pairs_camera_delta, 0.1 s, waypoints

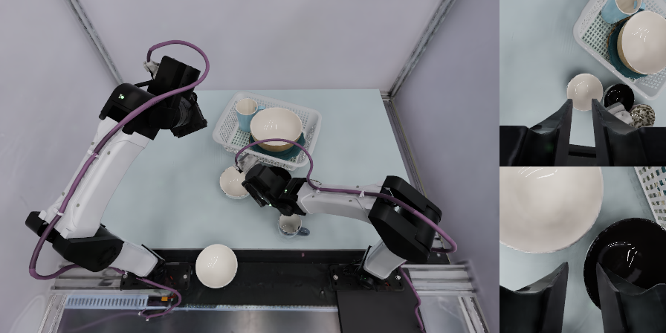R 39 78 873, -31 -14 94, 74 -66 14, 32. L -136 -106 668, 1 -23 97, 93 -36 -10, 23. Camera 856, -2 -51 -86

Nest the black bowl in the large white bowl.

R: position x=+1 y=-3 z=+2 rotation rx=+0.2 ry=+0.3 rz=+0.5 grip=+1 | L: position x=+0 y=+0 z=+0 rotation rx=+0.0 ry=-0.1 rz=+0.2 grip=+1
